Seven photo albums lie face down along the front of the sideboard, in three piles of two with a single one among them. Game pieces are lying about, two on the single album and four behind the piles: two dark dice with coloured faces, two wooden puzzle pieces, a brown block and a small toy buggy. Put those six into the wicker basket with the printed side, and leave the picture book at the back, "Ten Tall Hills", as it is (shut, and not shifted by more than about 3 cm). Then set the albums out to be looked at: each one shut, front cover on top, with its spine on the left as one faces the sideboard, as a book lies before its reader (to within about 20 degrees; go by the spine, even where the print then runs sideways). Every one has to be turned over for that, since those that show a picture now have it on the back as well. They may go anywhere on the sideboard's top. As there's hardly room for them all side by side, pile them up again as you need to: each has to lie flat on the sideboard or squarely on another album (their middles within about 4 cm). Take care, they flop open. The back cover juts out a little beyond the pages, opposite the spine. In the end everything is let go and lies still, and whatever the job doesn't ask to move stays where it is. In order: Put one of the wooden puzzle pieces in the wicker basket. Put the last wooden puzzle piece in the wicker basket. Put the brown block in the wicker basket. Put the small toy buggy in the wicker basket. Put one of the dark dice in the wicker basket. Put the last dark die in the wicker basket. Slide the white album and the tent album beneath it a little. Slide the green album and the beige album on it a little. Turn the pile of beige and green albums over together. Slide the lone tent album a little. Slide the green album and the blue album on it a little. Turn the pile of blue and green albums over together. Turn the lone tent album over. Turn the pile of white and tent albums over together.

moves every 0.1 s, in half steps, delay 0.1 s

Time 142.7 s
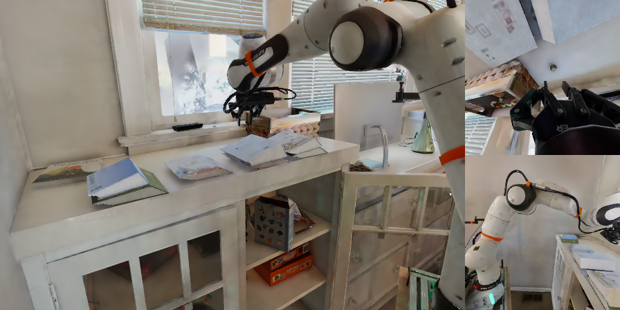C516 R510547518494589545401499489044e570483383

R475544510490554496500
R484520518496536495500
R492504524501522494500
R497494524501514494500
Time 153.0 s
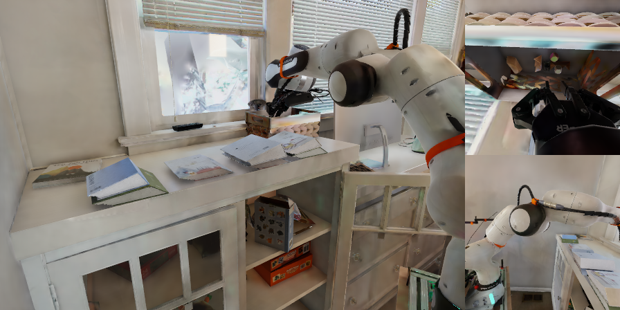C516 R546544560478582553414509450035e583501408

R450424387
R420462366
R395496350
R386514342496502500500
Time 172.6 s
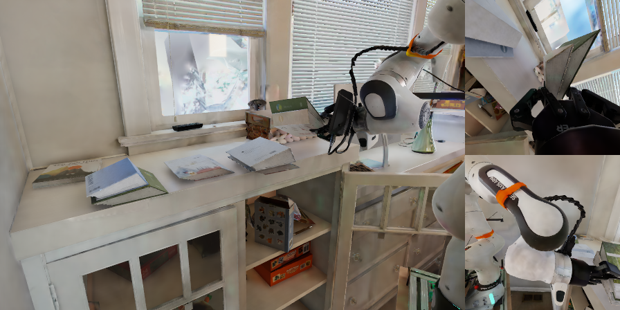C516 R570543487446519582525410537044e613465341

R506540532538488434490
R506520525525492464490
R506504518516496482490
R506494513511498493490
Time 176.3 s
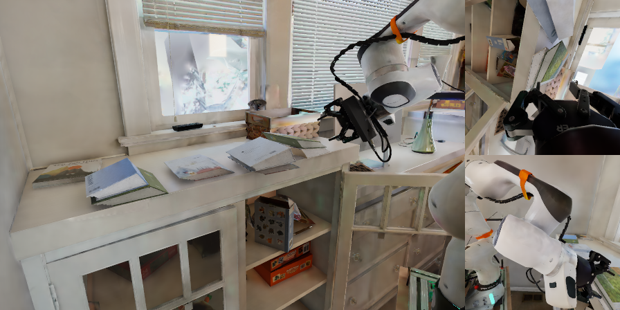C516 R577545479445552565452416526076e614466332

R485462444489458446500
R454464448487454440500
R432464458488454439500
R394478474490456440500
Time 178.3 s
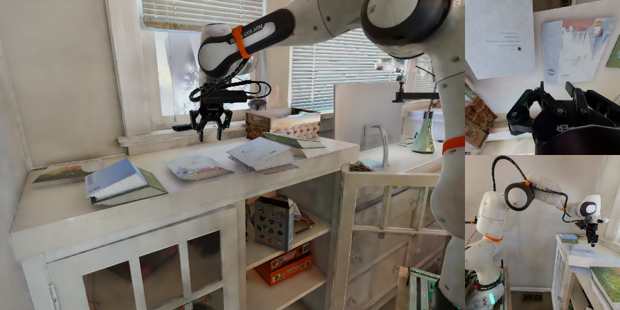C516 R476552468489598514409496458057e576480381

R383552533497494489500
R426536532501500494500
R457520528503502495500
R477512519506502494500
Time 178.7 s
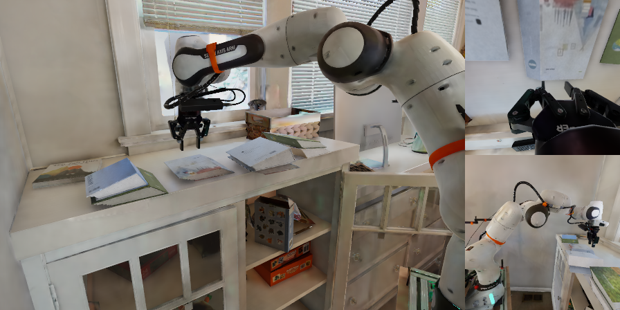C516 R460558471492599509411497455054e562495391

R487508513508502495500
R489508507508500495500
R490512505509500494500
R490514501506500494500
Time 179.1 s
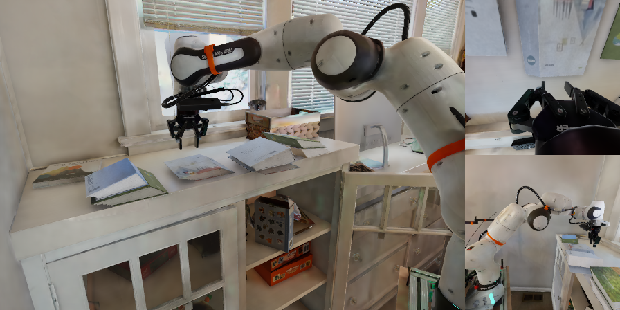C516 R459558472492599510411497455054e560498392

R493512500
R496508502
R502502504
R505498503
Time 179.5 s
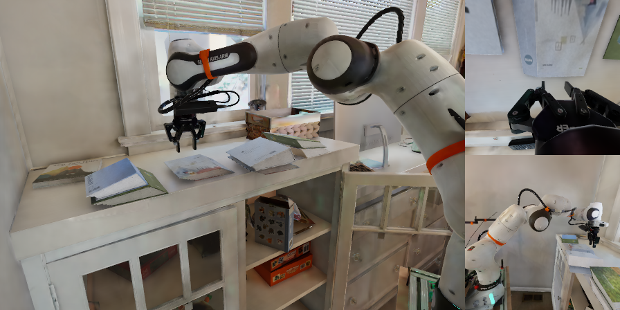C516 R458560472494599512411500455054e558500392

R504496500
R503496499
R502498497
hold
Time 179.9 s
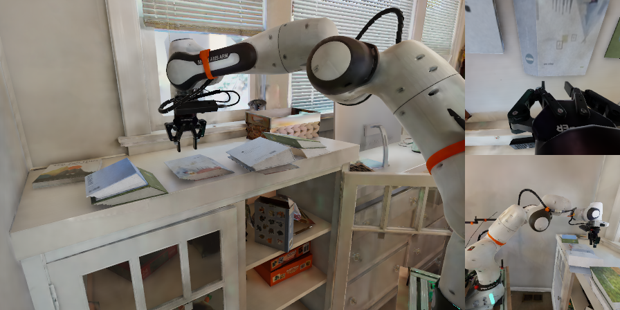C516 R458559473494599513411500455054e558500392

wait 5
R492522505500498500500
R485542512500494500500
R481560519
R477568526
R477552526502494504500
R480530525505494503500
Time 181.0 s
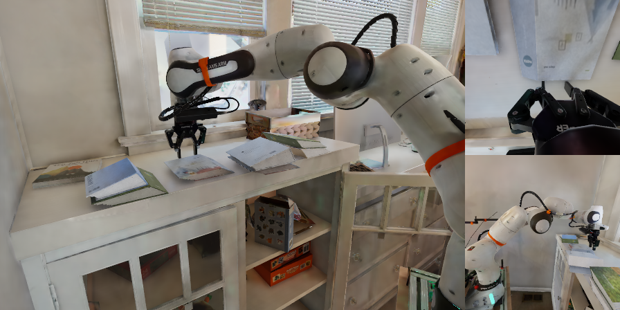C516 R458567473495599510411500455054e557502393

R491510504505494503500
R501498484503492502500
R514494455502490501500
R526494427500488500500
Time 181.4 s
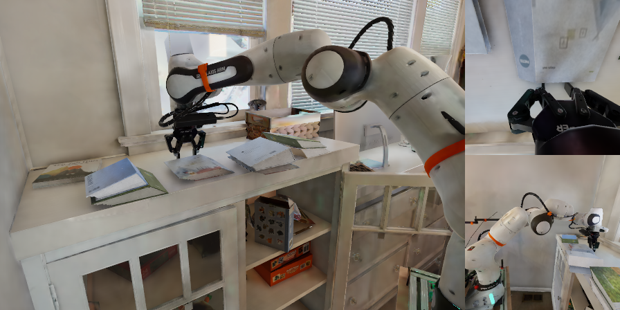C516 R457570473495599510411500455054e557503393

R538492408498488499500
R549492394497488498500
R557494389497488498500
R559498389496490500500
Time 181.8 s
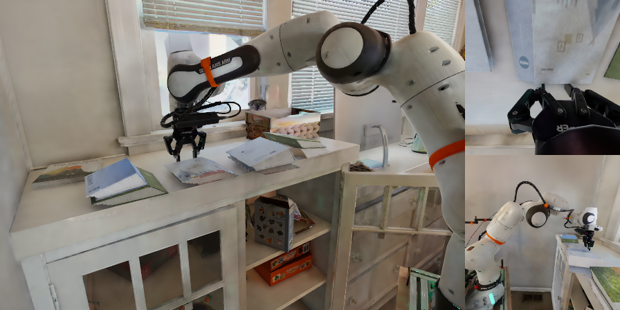C516 R459568462496600509413501450054e562493389

R550500418497492501500
R539502449
R526504476
R514504490
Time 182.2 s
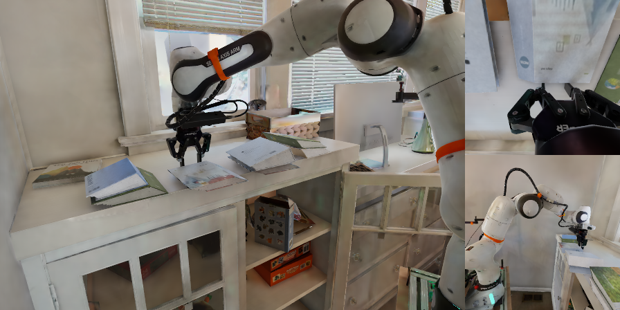C516 R465568451497600507415501448054e568484382

R509504494
R505504496
R490476505
R474448515
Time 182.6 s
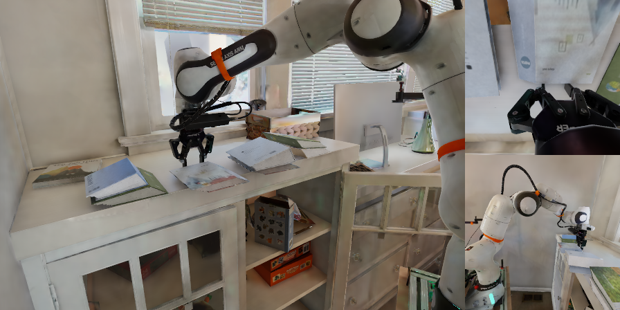C516 R466568450496600507415500448054e570483381

R450410528
R429382539
R400388528501500506500
R382410516504502509500
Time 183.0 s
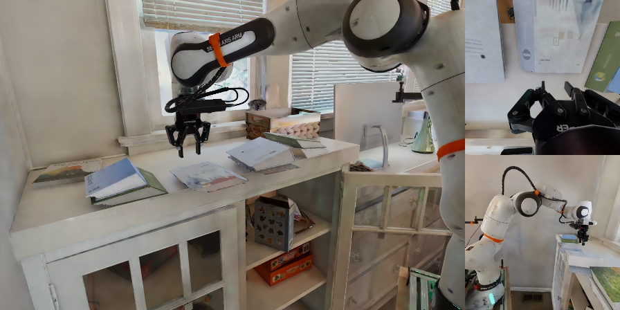C516 R462556452494599508415499447054e568484381

R365454490507504511500
R355486469509508515500
R348506449513512517500
R342514440517514522500
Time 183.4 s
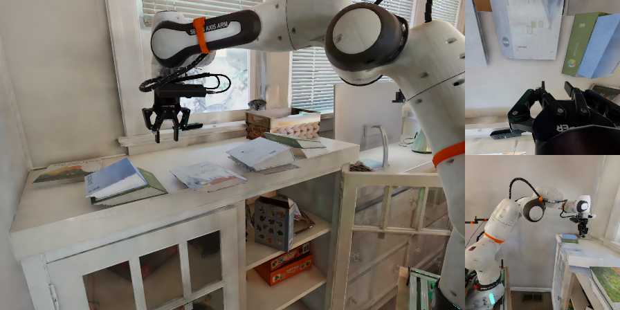C516 R445546447486598510416493446054e560490381

R346514438519516523500
R354512440519516523500
R383508461516514519500
R409506479514512516500
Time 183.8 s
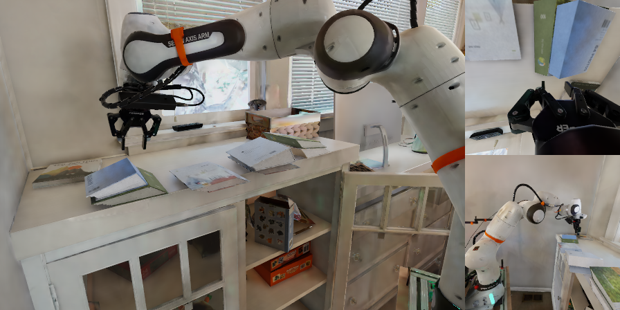C516 R424547433475595516416486448054e553493377

R442504502511510509500
R463504517509510505500
R476502523505508503500
R479502522506508501500
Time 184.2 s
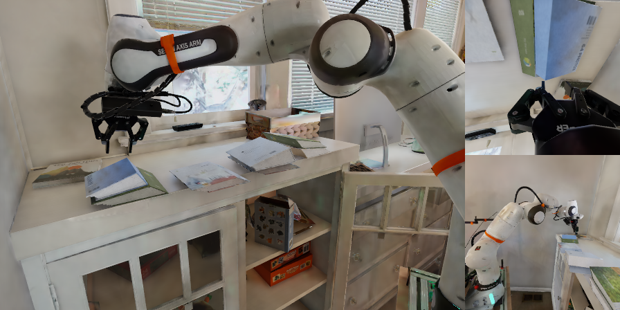C516 R417548430471594519416484449054e550495376

R478502520506508501500
R481504516504506500500
R480502513503506502500
R484494511
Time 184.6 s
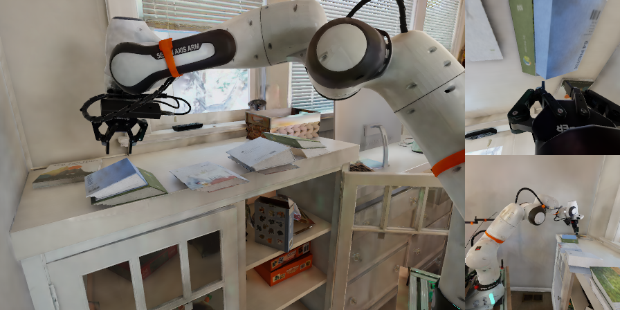C516 R416549431471593521415485450054e549496376

R491484511
R497480508
R502484504
R507492500
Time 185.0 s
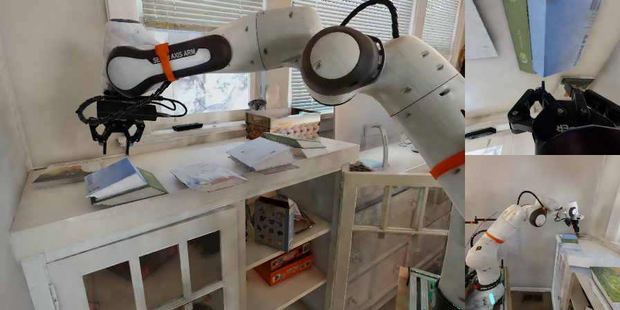C516 R414549432470593522414484451054e547498376

R507500497
R508502495
R505502496
R505502496
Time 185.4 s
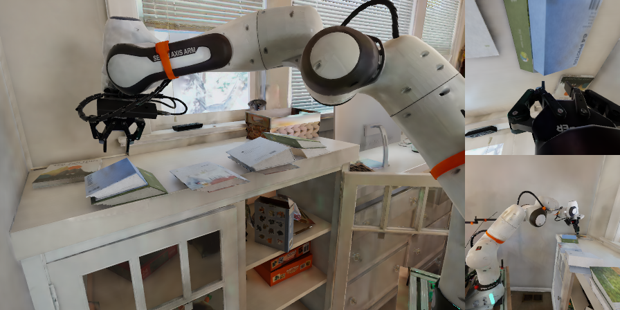C516 R414548433470593522414484452054e547498376

R505502496
R504500498
R504500498
R504500498
R504500498
R504500498
R504498498
R503498499
hold
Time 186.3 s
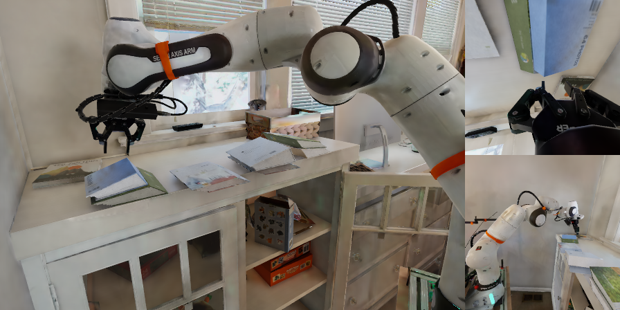C516 R414548432470593522414484452054e547498376

hold
hold
hold
hold
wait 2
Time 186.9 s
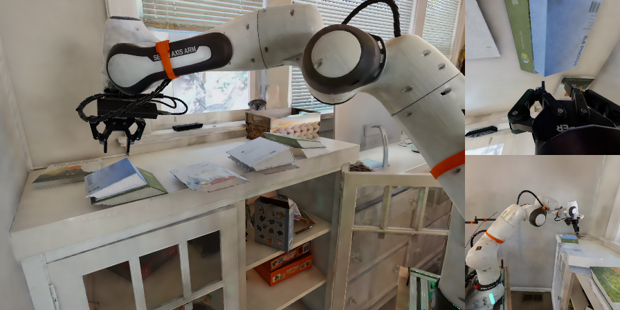C516 R415548432471593522414484451054e547498376

hold
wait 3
R495522509
R490546520498500499500
R481578535
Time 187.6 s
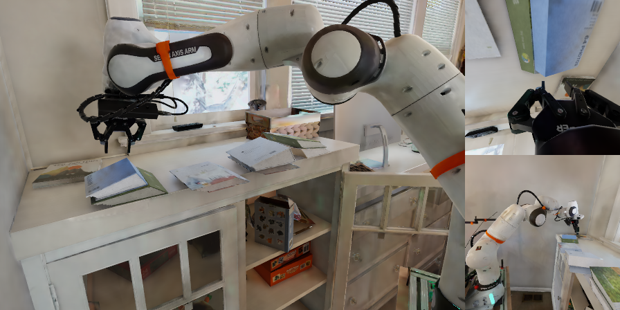C516 R415549433471593522414485452054e547498376

R469602547
R463602545
R460590541
R463554529
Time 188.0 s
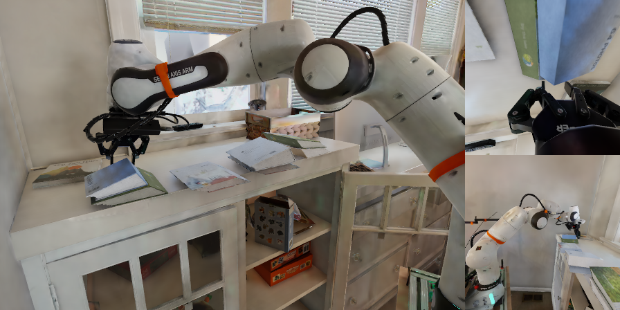C516 R415562437473594522413486453054e545503378

R467524519500496504500
R478504494501492498500
R487498471501490494500
R500500439501486484500
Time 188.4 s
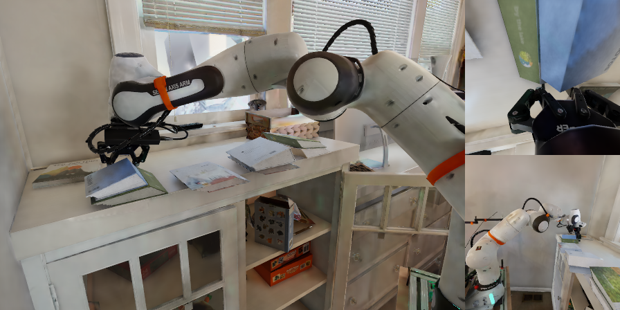C516 R413567439473594521413485453054e543507380

R514502417500484477500
R524500404501482472500
R531500397500482469500
R526500424502486478500
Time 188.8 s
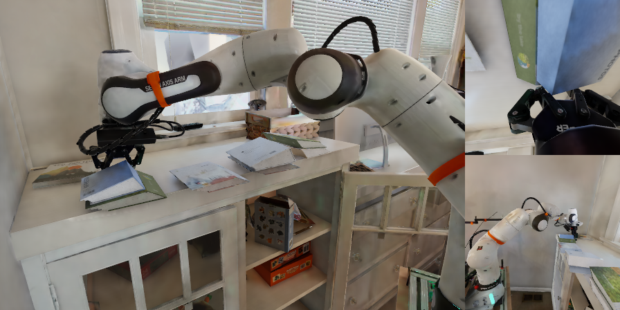C516 R415567428480596518415492448054e542506376

R520502456503490483500
R515504483504492490500
R513506498503494492500
R511506502503494492500
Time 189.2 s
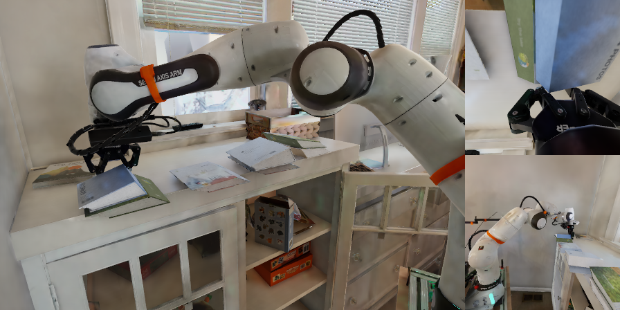C516 R416567421485597517416497446054e541504373

R511506502504496493500
R509506501503496495500
R506504499
R504502498
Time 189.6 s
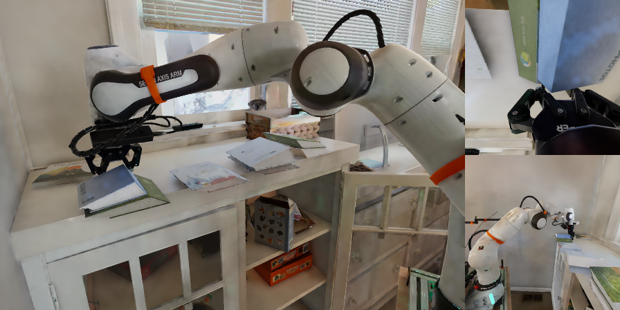C516 R417567421486597518417499444054e541504373

hold
hold
hold
hold
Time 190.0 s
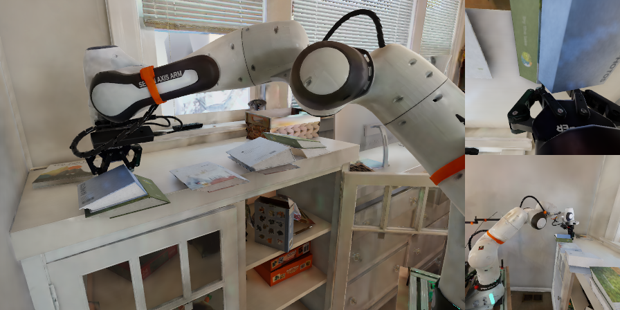C516 R418568421487597518417500444054e541504373

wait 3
R491468506511496505500
R484438514525490509500
R482400510541478514500
R482372503552468518500
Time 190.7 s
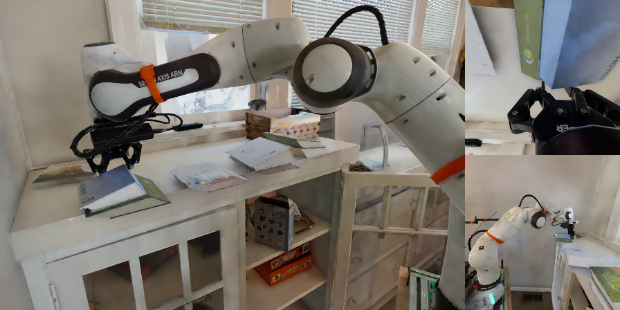C516 R417564422486596525419503441054e543501372

R507384462555458510500
R536408426554450500500
R565440383551444489500
R586462358551440482500
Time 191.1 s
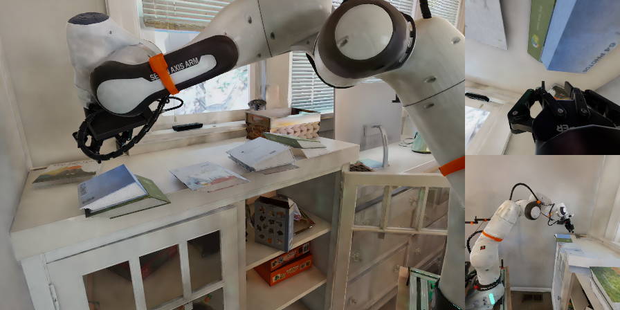C516 R416547417476586546432519429054e551489364

R596474345550438477500
R601478341548438476500
R592486352552438473500
R579494365556438471500
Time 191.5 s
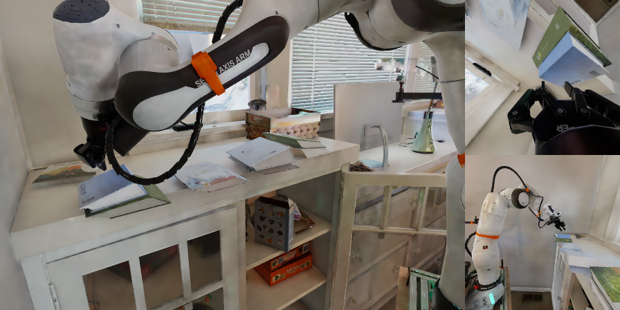C516 R429544395473576560459547422054e565475352

R557514389565438467510
R540532409571442464510
R516554440582446459517
R497570458589448454509
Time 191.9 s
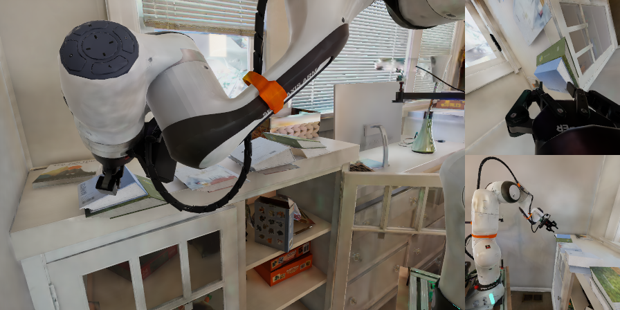C516 R440546379466557574492577437065e574470345

R480582471592450454517
R465592476593454456509
R460580478573462465511
R458566476555472473500
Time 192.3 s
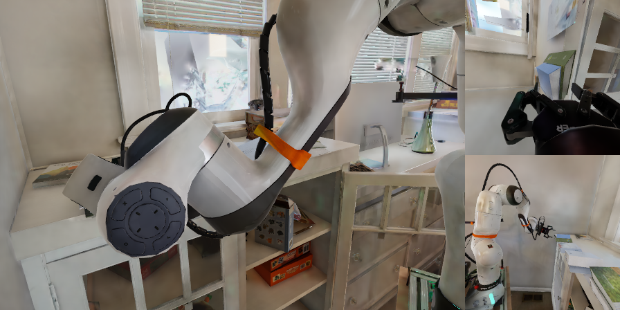C516 R442557378457526586524596484083e569473343

R460536480529482483500
R463514480514490492500
R467502482504492498500
R468498480
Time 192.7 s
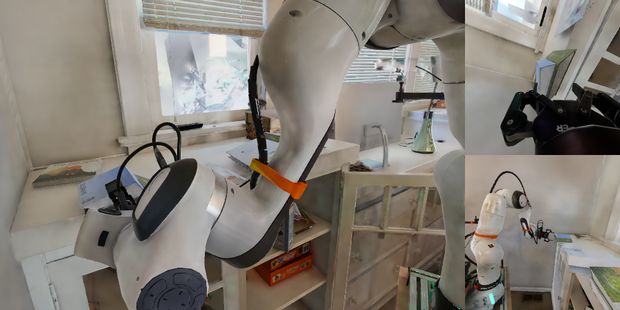C516 R441564378452514587534594504086e562476343

R469500481
R470502479
R474504481
R478508486
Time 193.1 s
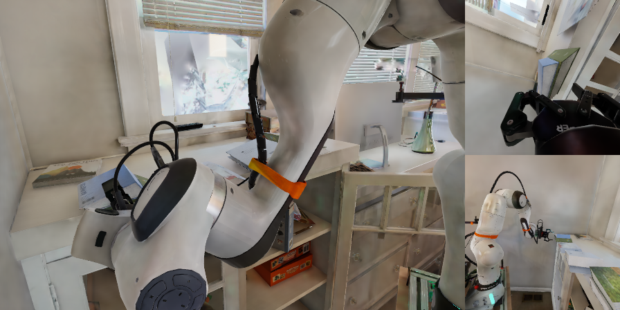C516 R440562376451513586533594505086e562476343

R484510492
R489510498
R493508500
R499504502
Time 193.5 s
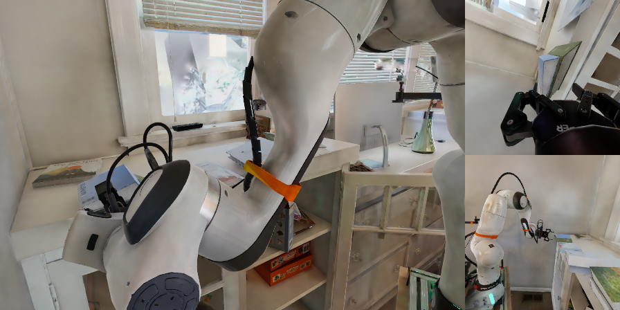C516 R437563375450514585533594505086e560477343

hold
R502498504
R502498504
R502498504
R503498502
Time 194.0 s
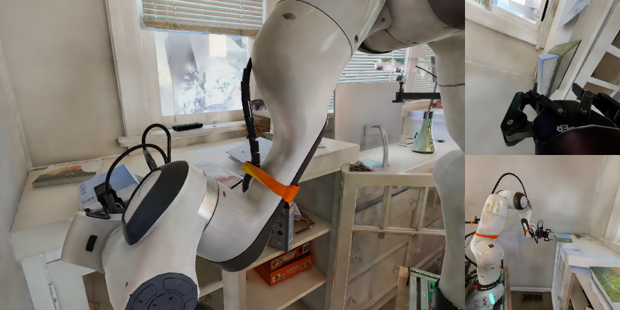C516 R437564375450514585533594504086e560478343

R503496499
R503496499
R503496499
R503496499
R492498514
R481498531502500501500
R466498554507498504500
R455502573512498507500
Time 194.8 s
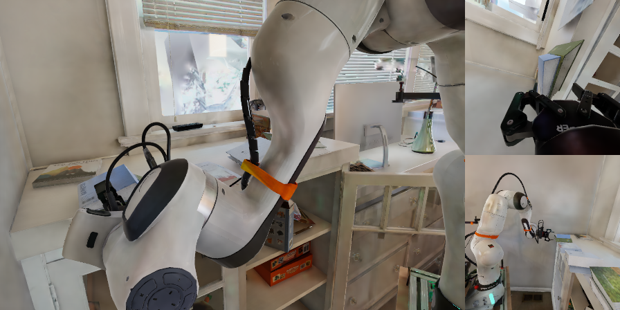C516 R436563377449513585533594505086e559478344

R454508570512498507500
R459516559509500508500
R470518533503500507500
R478516512500500507500
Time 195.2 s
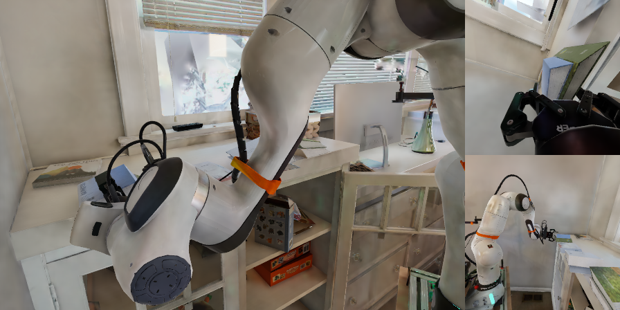C516 R431562388448507585532594512086e557480347

R486512500497500508500
R490510496497502508500
R492510497497502508460
R492510497499502506460
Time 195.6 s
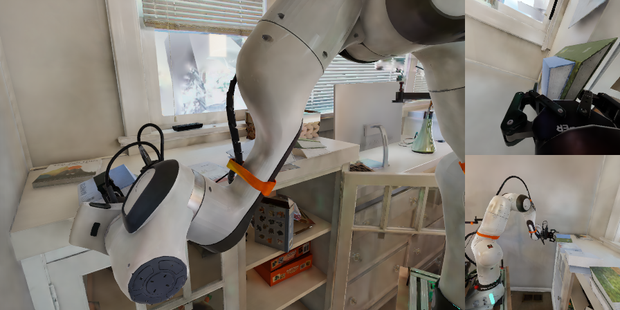C516 R430562389448506585531594512085e555481347

R495510497500502504460
R497506498500502504460
R497496501502502504460
R501494506502502501460
